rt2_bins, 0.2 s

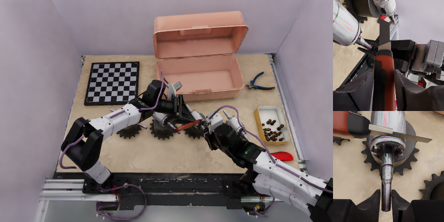R 199 -141 96, 68 39 -62, 51 -86 2, 16. L 235 -59 187, 1 -92 -40, -9 -40 91, 31. Camera -145 12 977, 47 3 -88, 2 -100 -3

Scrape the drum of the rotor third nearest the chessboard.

0 128 128 128 128 128 128 255 145 137 124 127 129 137 255
